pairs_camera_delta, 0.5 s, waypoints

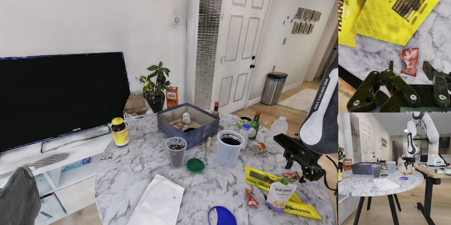R 530 260 585, 4 89 45, -7 -45 89, 64. Camera 529, -3 -89 -45

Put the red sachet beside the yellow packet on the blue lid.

position x=-3 y=+19 z=+12 rotation rx=-0.4 ry=-0.8 rz=+0.2 grip=-1
